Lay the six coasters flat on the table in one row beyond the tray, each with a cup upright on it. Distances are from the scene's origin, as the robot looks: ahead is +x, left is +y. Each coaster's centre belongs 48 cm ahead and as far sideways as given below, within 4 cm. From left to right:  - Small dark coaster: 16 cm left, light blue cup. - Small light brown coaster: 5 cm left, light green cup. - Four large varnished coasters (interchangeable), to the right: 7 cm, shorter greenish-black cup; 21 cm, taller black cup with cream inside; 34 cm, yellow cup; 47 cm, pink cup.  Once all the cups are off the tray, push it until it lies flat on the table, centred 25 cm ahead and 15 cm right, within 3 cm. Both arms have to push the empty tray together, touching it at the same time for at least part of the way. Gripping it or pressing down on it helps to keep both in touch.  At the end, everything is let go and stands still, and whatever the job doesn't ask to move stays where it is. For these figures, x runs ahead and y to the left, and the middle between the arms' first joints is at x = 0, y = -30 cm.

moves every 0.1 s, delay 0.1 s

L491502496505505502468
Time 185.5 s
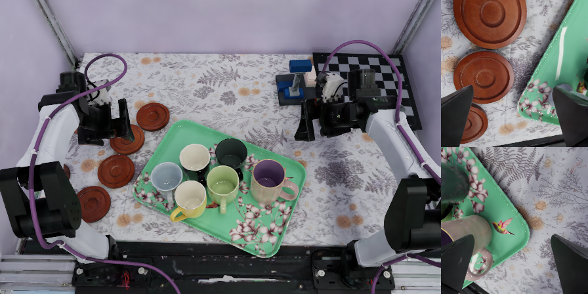C560 R551699378450575544585533540089 L420707378520589540597478502088

L482503493510509504468
L474505482516514506476
L470499478522516507500
L478493485522516506500
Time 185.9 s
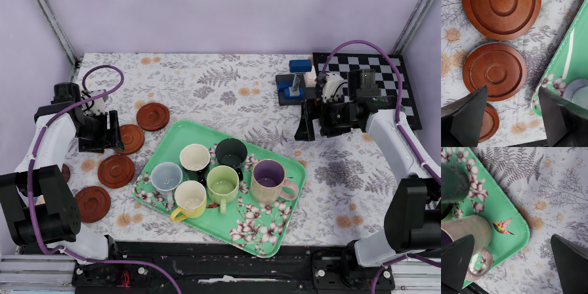C560 R551699378450575544585533540089 L415712372519589541598481497056

L481493487522516506500
L481497487522516505500
L482502483519515504500
L479501480520514504500
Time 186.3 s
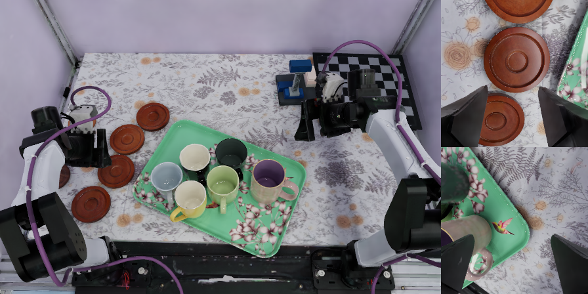C560 R551699378450575544585533540089 L407713363519583553598487485056

L480499483522516504500
L483500485520515503500
L483502484520515503500
L486501486519515503500
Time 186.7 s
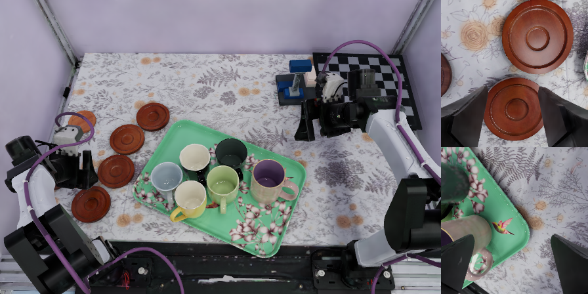C560 R551699378450575544585533540089 L399717354521576562597492477056

L490500489517513503500
L493500492514512502500
L498501494511510501500
L499504492508508499500
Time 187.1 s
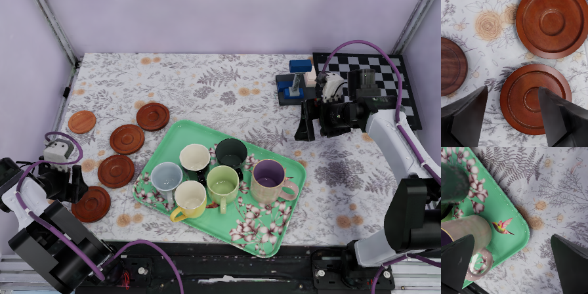C560 R551699378450575544585533540089 L393719350522569569595500470056

L500505491506506497500
L503505494505505496500
L506505496504504496500
L508505497504503496500
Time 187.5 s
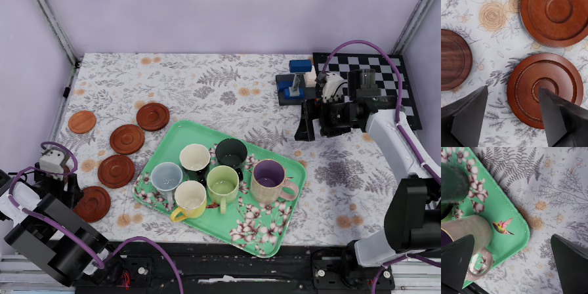C560 R551699378450575544585533540089 L390721347523568570595502468056

L508505497503502496500
L506505497503502495500
L505504499504501496500
L505502500504501496500
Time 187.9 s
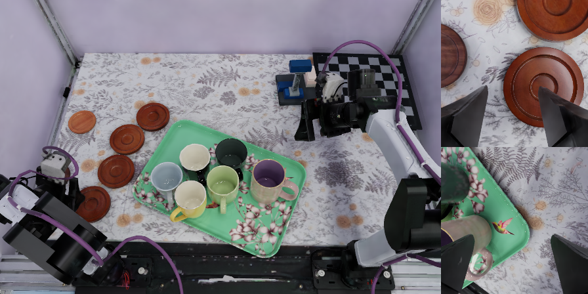C560 R551699378450575544585533540089 L390723345524568569594501467056

L506499502504501496500
L505496504505502497500
L504495504505502497500
L504495504505501497500
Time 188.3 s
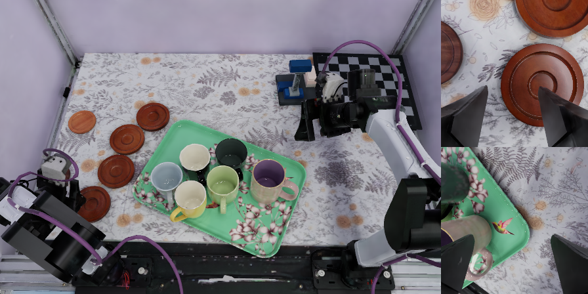C560 R551699378450575544585533540089 L391725344524568569594500467056

L504495504504501497500
L504496503504501497500
L504497502503501498500
L503498501
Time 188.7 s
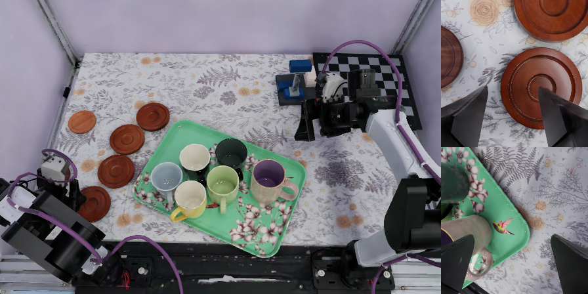C560 R551699378450575544585533540089 L391724345526565571594500466056

L502500500
hold
hold
hold
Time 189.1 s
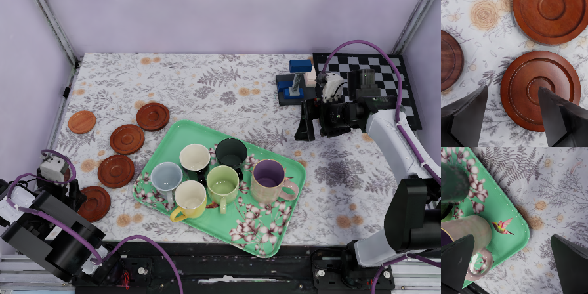C560 R551699378450575544585533540089 L392723345527564572594500466056

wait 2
L499508499
L498514498
L497517498
L494515500501500503500
L492508503502500504500
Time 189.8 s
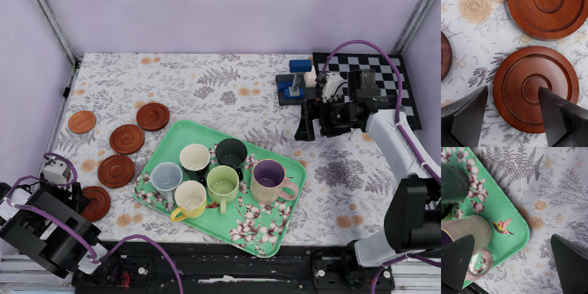C560 R551699378450575544585533540089 L393727344529565571594496466056

L493506503502500505500
L494506503502500504500
L495508502501500503500
L496509502
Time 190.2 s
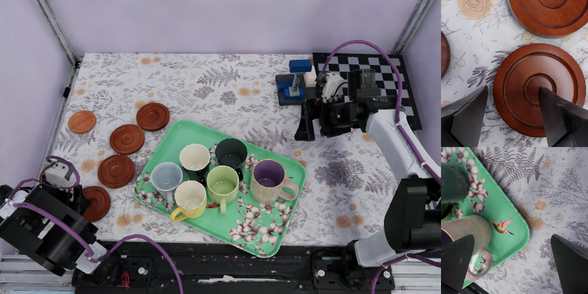C560 R551699378450575544585533540089 L393730344528564571594497466056

L495508502500500502500
L495505502
L495503502
L495502502
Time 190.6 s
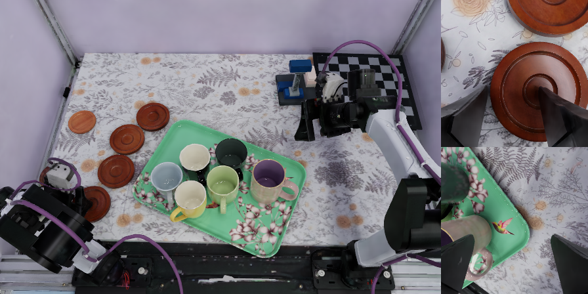C560 R551699378450575544585533540089 L393732344529564571594496466056

L495502501
L495502501
L495502501
L495502501
L496502500
L496502500
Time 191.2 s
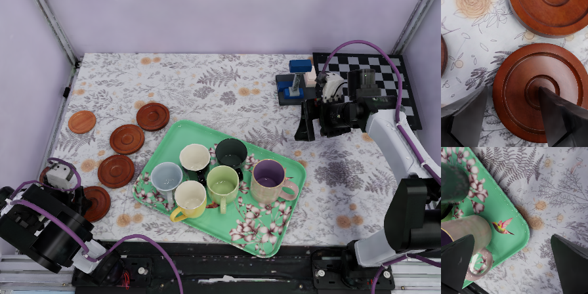C560 R551699378450575544585533540089 L393732345528564572594498465056

L497503499
L497503499
L497502499
L497502499
L498502499
L498502499
L498502499
L497502498
L498502499
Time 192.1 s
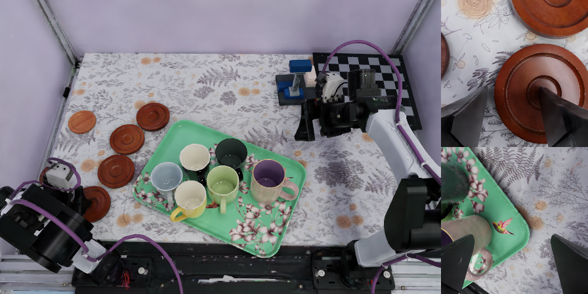C560 R551699378450575544585533540089 L392732345528563572594498466056

L499502499
L499502499
L498502498
L498502498499500501468
L499502499499500501468
L499502498499500501477
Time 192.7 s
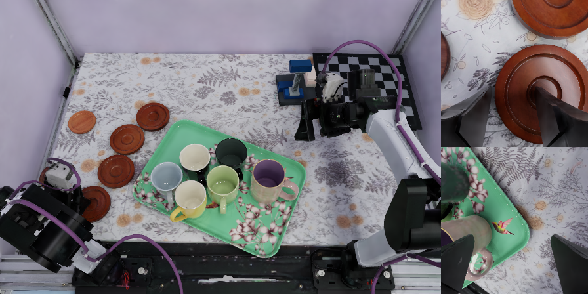C560 R551699378450575544585533540089 L392732345528563573594498466042

L500502498499500501487
L500502497499500501487
L500502498499500500487
L496494499501500504490
L492485501504499507490
L489479502506498510490
L487474502507498513490
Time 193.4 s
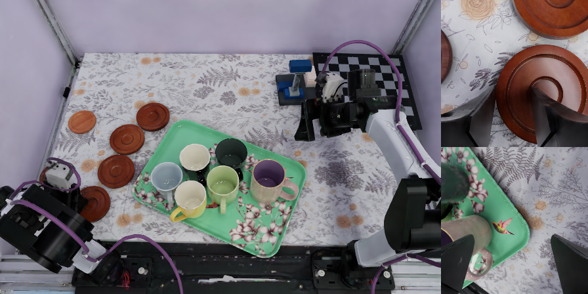C560 R551699378450575544585533540089 L391731345526564573594501466037

L490475503507498509490
L496479504507499504490
L502484505507500499490
L505486505506500497490
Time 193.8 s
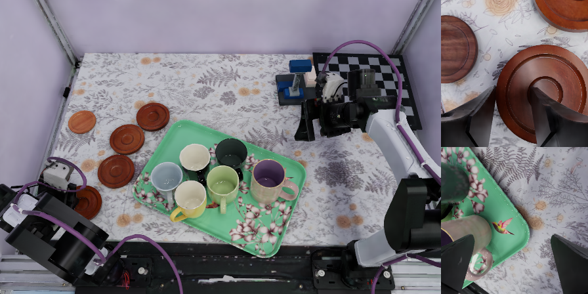C560 R551699378450575544585533540089 L386728344515566574594514468037

L506486506507501497490
L506486506507501496490
L507485506507501496490
L508486506507501496490
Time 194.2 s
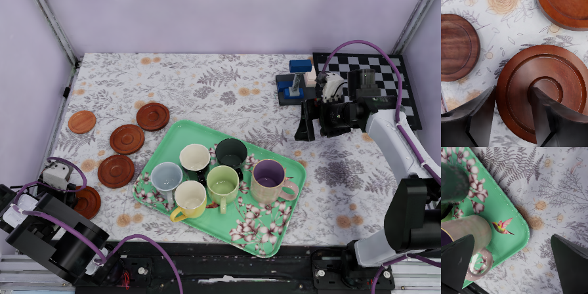C560 R551699378450575544585533540089 L386728344514566574594515469037

L508488506506502496490
L508491506505502495490
L507494504504501495490
L504496504503501496490
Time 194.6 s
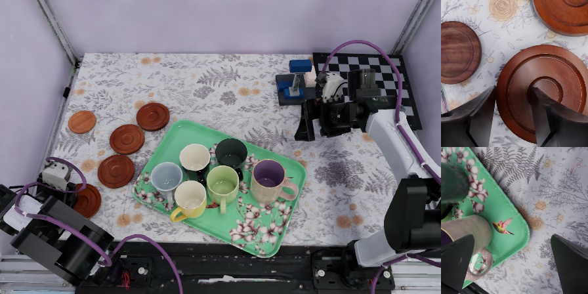C560 R551699378450575544585533540089 L387725345515563576594515468037

L501497503
L499498502
L498499501
L497499501
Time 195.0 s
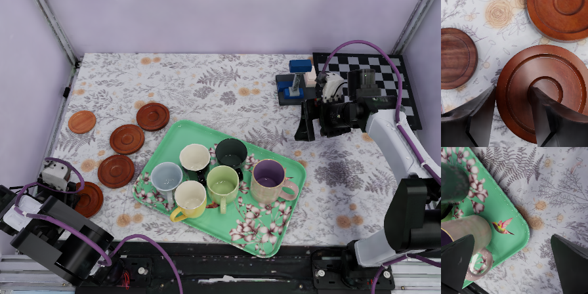C560 R551699378450575544585533540089 L388725345518561578594513468037

L497499500
L498500500
hold
hold
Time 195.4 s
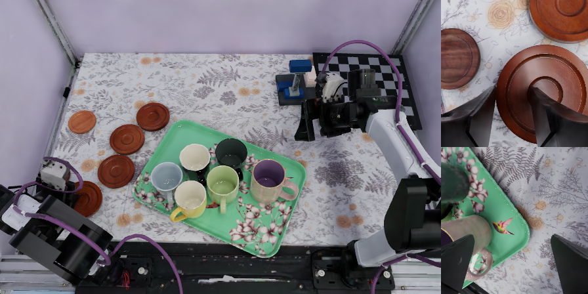C560 R551699378450575544585533540089 L388724346518560578594513468037

hold
L501492505498496500490
L502483511497492498490
L508479523498492500490
L512477531499492503490
L511484529500492504490
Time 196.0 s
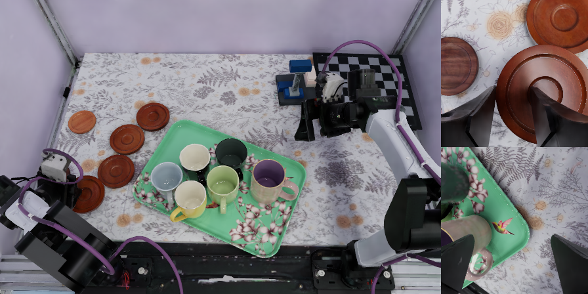C560 R551699378450575544585533540089 L391720350518561577595510470037

L511490530500491503490
L511494531500491503490
L514496533500492503490
L519497535501493503490
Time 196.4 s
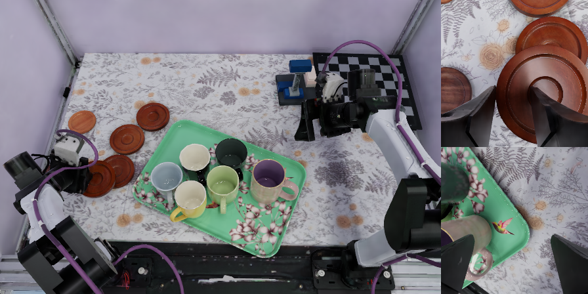C560 R551699378450575544585533540089 L399716359518561577595509470037

L517499535501492503490
L517499537501492503490
L509498531502492504490
L509494534504492504490
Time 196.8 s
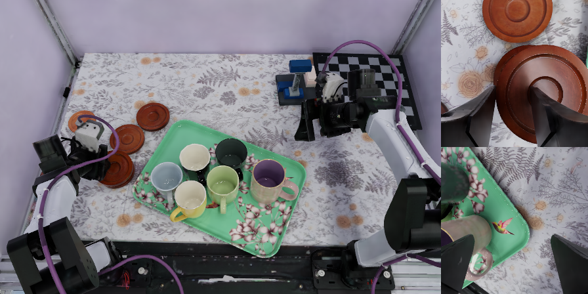C560 R551699378450575544585533540089 L411719368521564574595505468037

L509489538506493505490
L515487545506494505490
L512487539506495505490
L512487539506494504490
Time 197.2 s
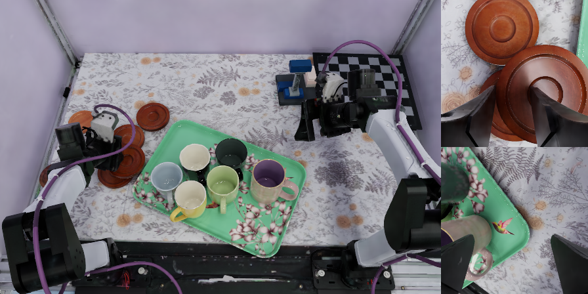C560 R551699378450575544585533540089 L418719375521566572595505468037

L513487540506494504490
L519488544506495503490
L515488538507495503490
L515488536507494503490
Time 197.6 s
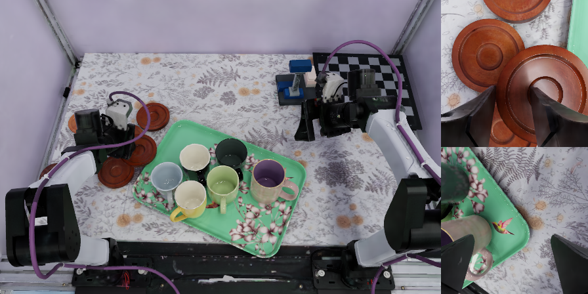C560 R551699378450575544585533540089 L425720384522567571594504467037

L517487537507494503490
L524487543507495503490
L520487536507495503490
L520487533507494503490
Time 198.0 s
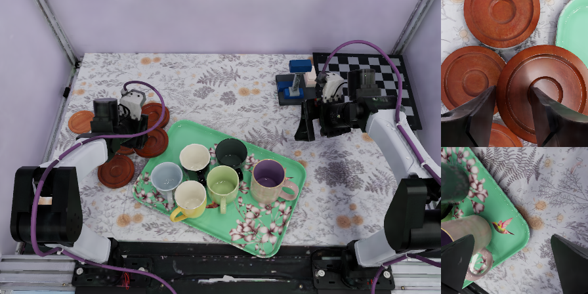C560 R551699378450575544585533540089 L434720392523568570594503466037

L522487532507494503490
L529487536507494502490
L524489530506495502490
L525489526506494502490
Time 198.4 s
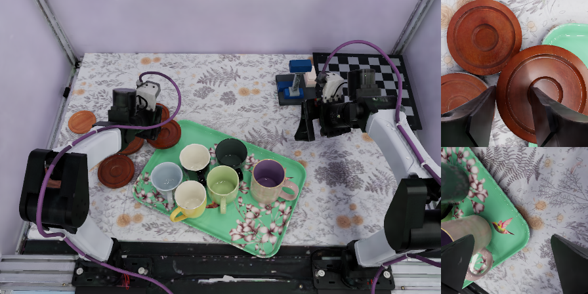C560 R551699378450575544585533540089 L443720398523568570594503466037

L526489525506494502490
L533488527506494502490
L528490522505495502490
L528492518505495502490
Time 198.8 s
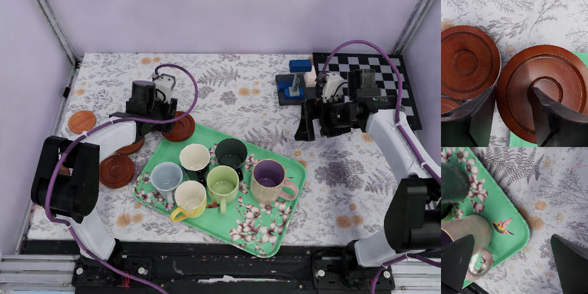C560 R551699378450575544585533540089 L454719404524567570594502466037

L528492516504494502490
L535491517504494502490
L529491515505494502490
L531491511505494502490
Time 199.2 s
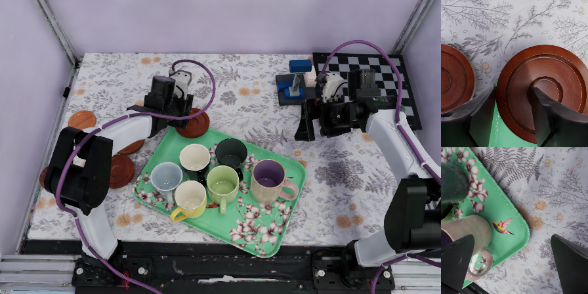C560 R551699378450575544585533540089 L465719407525568569594501465037

L529492510504494502490
L536492512504494502490
L529491512505494501490
L531492509505495501490
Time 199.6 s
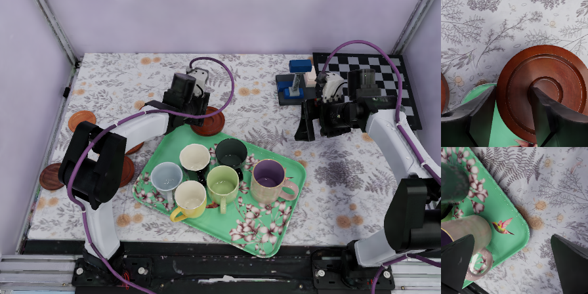C560 R551699378450575544585533540089 L477719408525568568594501465037

L531492508505494502490
L537491511505494502490
L530491510505494502490
L532492508505495501490
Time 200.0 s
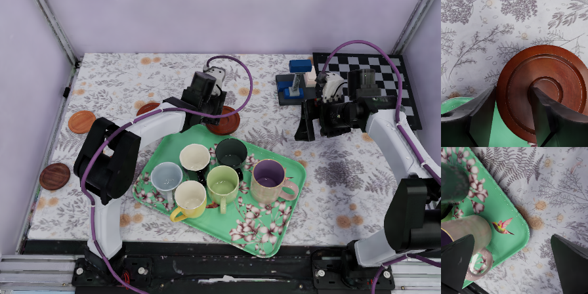C560 R551699378450575544585533540089 L488719409526569568593500464037

L531492508505495501490
L537491511505495501490
L530491511506495501490
L534492508505495501490
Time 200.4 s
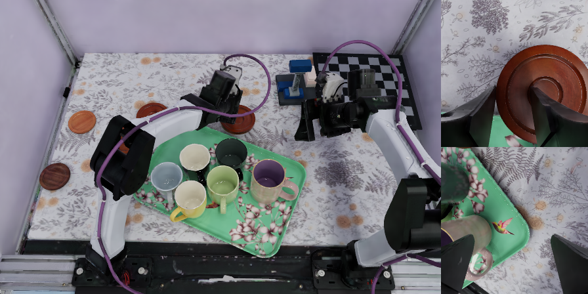C560 R551699378450575544585533540089 L500719410527569567593499463037

L534494507505495501490
L539494510506494501490
L531495508506495501490
L531499507505495502490
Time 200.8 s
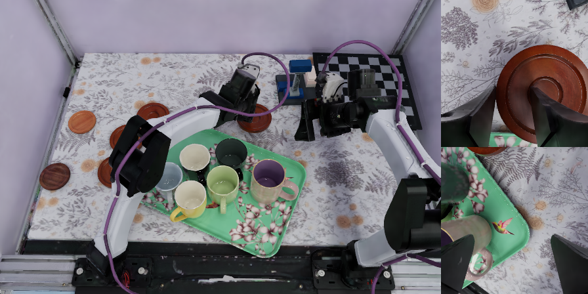C560 R551699378450575544585533540089 L512720411529569567593498462037

L531501508506495501490
L536501511507495501490
L527501509506494501490
L522504506506495501490
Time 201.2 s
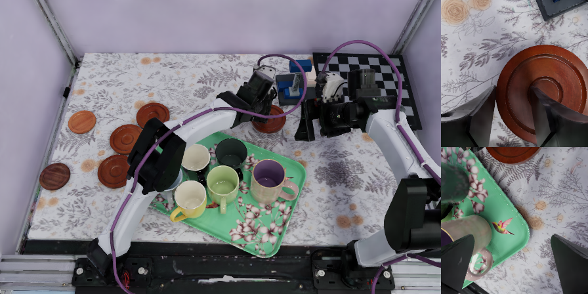C560 R551699378450575544585533540089 L523723412530568567592497462037

L516505506506495501490
L513505508507494501490
L512504510508494501490
L510500508507495501490
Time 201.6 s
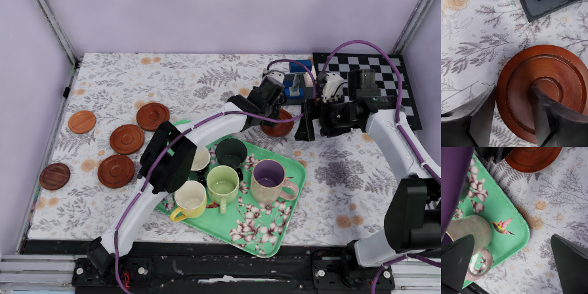C560 R551699378450575544585533540089 L529728412529569566592497462037

L507497507507495500490
L506494508508495500490
L504494508508495500490
L505497509508495500490
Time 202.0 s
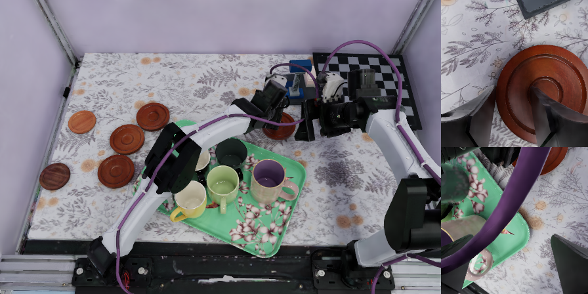C560 R551699378450575544585533540089 L531731412529570566593498462037

L506498508508496500490
L507499508508496500490
L505498508508496500490
L504498507507496500490
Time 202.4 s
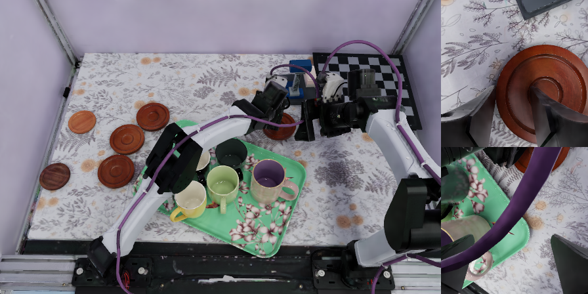C560 R551699378450575544585533540089 L531732412529569566593497462037

L503497506507496501490
L502497506507496501490
L502497506507496501490
L503497506507496501490
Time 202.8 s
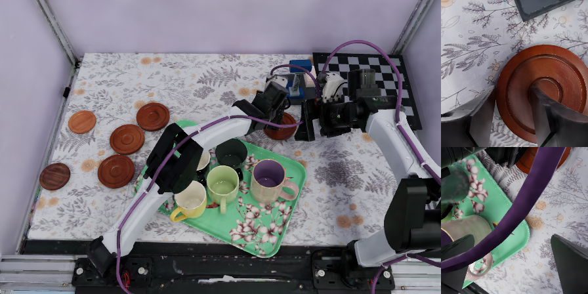C560 R551699378450575544585533540089 L532732412529569567593497463037

L502497505506496501490
L500497505505497501490
L498497504503497500490
L497497504
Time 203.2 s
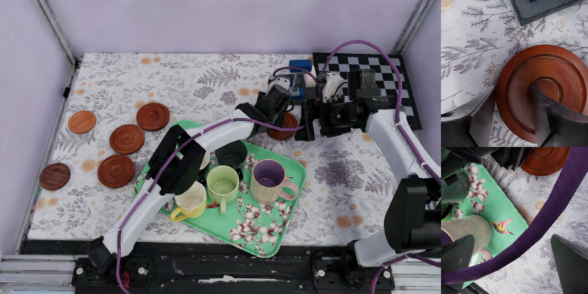C560 R551699378450575544585533540089 L533732413527566570593500464037

L497498503
L498499501
hold
hold
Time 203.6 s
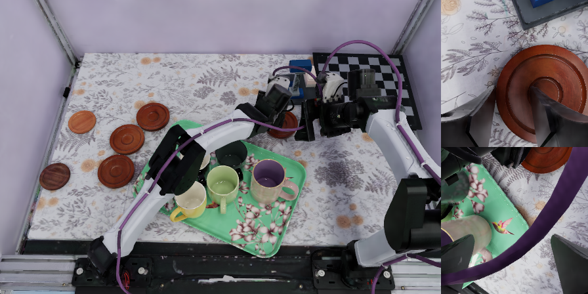C560 R551699378450575544585533540089 L533731414526565572594500466037

L499500499499501500519
L500500499499501500519
L500500499499501500517
L501500498
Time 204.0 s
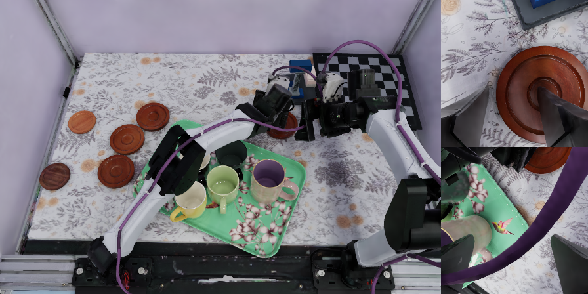C560 R551699378450575544585533540089 L533731414526564572594500466054

L500500498
L500500498
L500500498
L499491496
L497483495
L491463497501502499500
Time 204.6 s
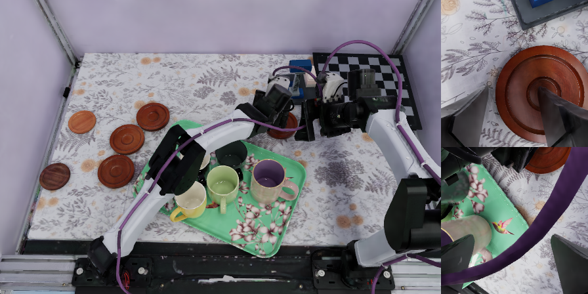C560 R551699378450575544585533540089 L533732413526565571594500466055

L486442500503503497500
L473439500503503497500
L461442501503502497500
L451458500501501499500
